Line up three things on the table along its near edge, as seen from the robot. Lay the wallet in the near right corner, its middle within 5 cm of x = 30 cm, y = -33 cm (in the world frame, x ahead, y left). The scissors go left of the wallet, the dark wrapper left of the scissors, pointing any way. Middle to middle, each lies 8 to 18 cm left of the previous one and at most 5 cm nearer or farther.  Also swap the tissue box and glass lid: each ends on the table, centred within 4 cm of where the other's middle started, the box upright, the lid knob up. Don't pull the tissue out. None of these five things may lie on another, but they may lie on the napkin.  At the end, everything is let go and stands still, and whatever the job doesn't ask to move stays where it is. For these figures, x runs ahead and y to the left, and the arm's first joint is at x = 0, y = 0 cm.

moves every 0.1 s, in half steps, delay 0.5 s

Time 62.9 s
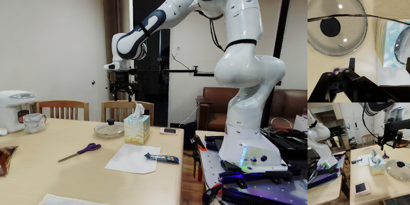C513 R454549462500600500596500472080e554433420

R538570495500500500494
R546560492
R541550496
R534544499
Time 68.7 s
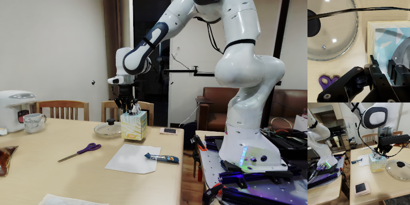C513 R458565454500600500596500473019e552435423

R455498422
R452500424
R446502426
R442506427
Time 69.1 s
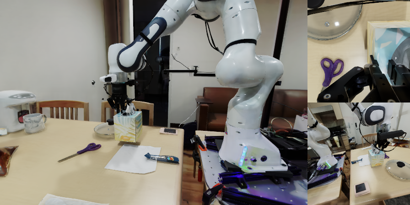C513 R452563441500600500597500474019e550434419

R439508430
R435510432
R432512435
R430514436
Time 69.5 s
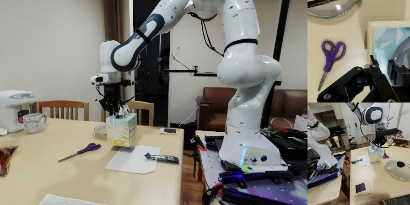C513 R447562428500600500596500473019e547435417

R427514439
R426516441
R422516443
R420516443
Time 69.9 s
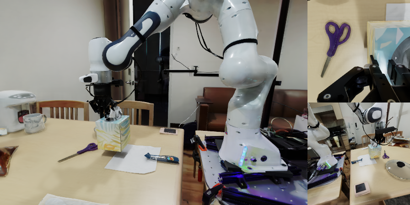C513 R439561417500600500596500473019e542437416

R419518444
R419520444
R419522446
R417526447
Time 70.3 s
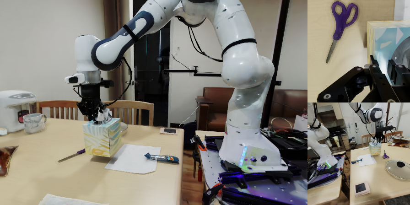C513 R430561406500600500596500473019e535441415

R437524465
R442530470e446550481
R446534475
R449534476
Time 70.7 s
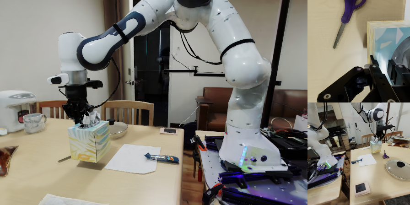C513 R420561396500600500596500473019e528446414

R459530481
R471534489
R478538499
R484542503
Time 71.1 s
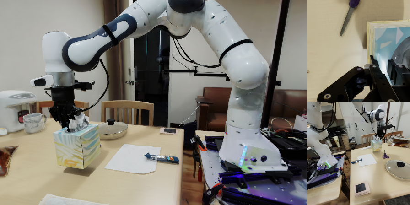C513 R412562390500600499596500473019e521452412

R487542505
R486540503
R485538501
R484536502
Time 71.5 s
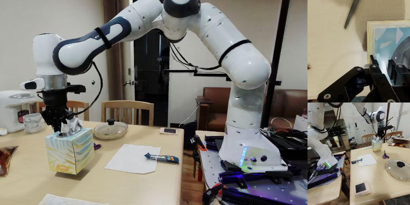C513 R408565386500600499596499473019e518455410

R484534502
R484530502
R484524502
R485522501
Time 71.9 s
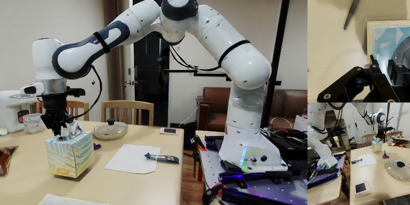C513 R408568387501600499596498473019e516458410

R486520503
R486518503
R486518503
R487518500
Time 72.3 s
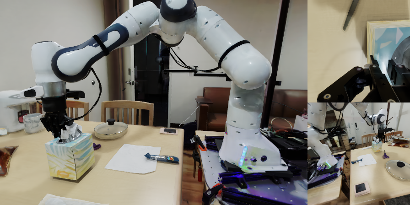C513 R408570386502600499596498473019e515459410

R489514500
R494508500
hold
hold
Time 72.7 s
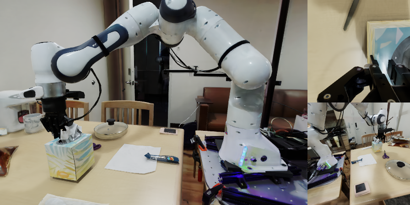C513 R407571387502600500596498473019e515460410

R501496502
R502496499
R504498499
R504498499
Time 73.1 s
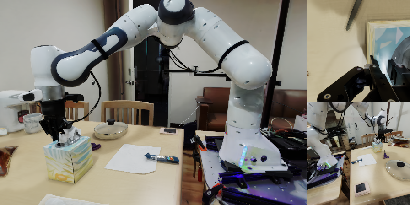C513 R406573387500600500596499472019e514461409

R504498499
R504498499
R504498499
R504498501
R504498501500498500534
R504496501500498500534
R504494501500498500533
R504492501500498500524
R504466501500498500515
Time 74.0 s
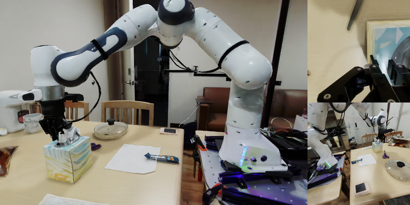C513 R406573387500600500596500472019e514461409

R504440501499498498506
R495420504
R488410508
R472414516
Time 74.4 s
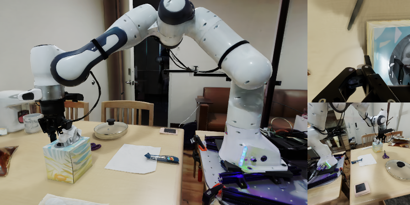C513 R405572387500600500596500472046e514460409

R459424521496498495500
R446452534495502493500
R438478541494504494500
R435512551492508494500
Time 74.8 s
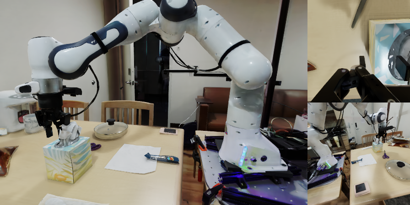C513 R403563387498600502596502472053e515458408

R433540558492512494500
R435556563491514493500
R438562565491514493500
R447564566492514494500
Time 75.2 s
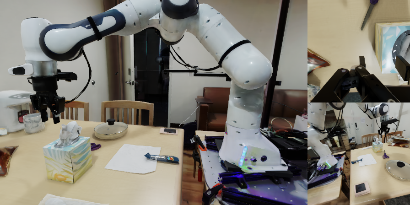C513 R397550392497600504595504470053e514459407

R454568567492514496500
R483572565494516496500
R508576563494516496500
R539574550494516496500
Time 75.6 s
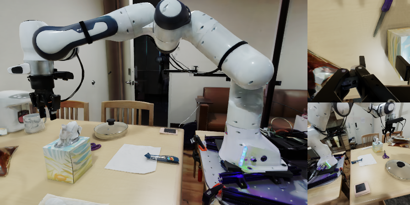C513 R389553402498600503593503463053e509469407

R557570541493518498500
R579566531493520498500
R597558523495520498500
R607546513496518495500
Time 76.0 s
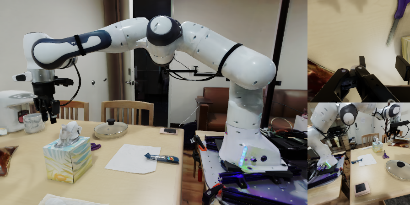C513 R385562412499600503590502456053e505479408

R606536505496516495500
R596528500496514495500
R575518497497510497500
R564514496497510497500e530448506
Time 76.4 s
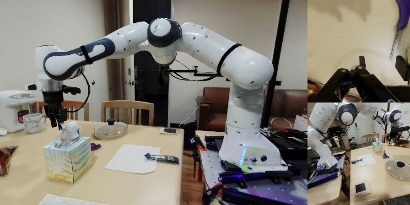C513 R390572418498600501585502448053e507477413

R556512495497508499500
R552512496497508499500
R548512498497508499500
R544512499497508499500
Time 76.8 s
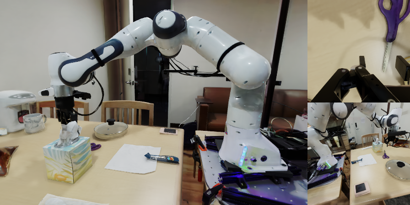C513 R400576419499600501582501443053e512469417

R540512500496508499500
R539512501496508499500
R539512501495506498500
R532508499497506497500
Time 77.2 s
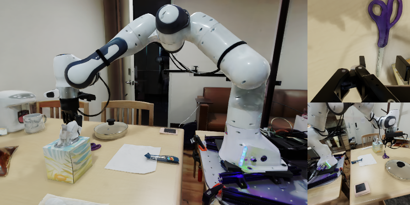C513 R405578419500600502580501440053e515465418

R525506499
R518504498
R516504497
R514504497
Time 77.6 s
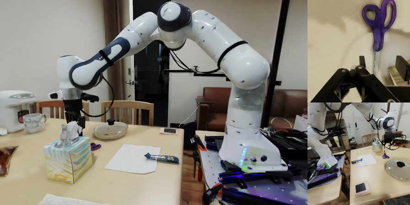C513 R408579419500600501579501438053e516463418

R515504499
R513504500
R508502499
R504500501
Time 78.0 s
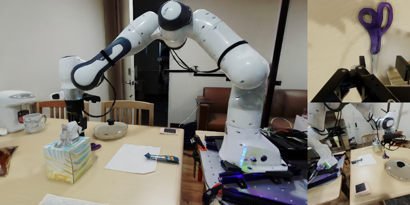C513 R409579419500600502578501438053e517462418

hold
hold
hold
hold
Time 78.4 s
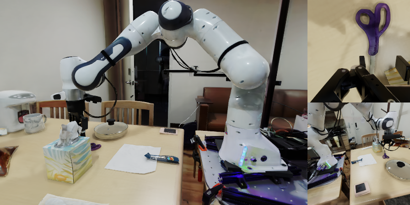C513 R411580419501600500577500437053e517461418

hold
R499528498
R501554496
R499552496
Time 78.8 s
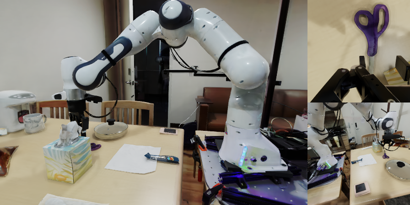C513 R412580419501600500577500436053e518461419

R497564497
R491566499
R489566500
R487552500
R485546501
R484538502
R482536502
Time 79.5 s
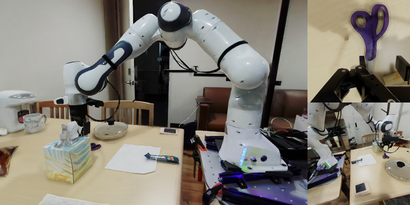C513 R413587419501600498577498436053e517463420

R480536503
R480536503
R478534504
R478534504
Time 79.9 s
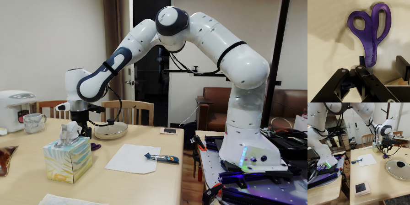C513 R414593418501600498577498436053e515466420

R478532504
R478526504
R478522504
R479518505
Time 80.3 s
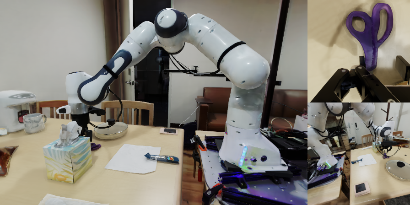C513 R414596418501600498577498437053e514467420

R479516505
R480514503
R485510501
R492504503
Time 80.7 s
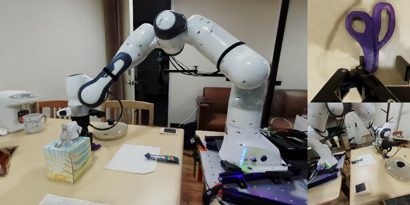C513 R414598418501600498578498437053e514469420

hold
R504496505
R505496502
R508496499
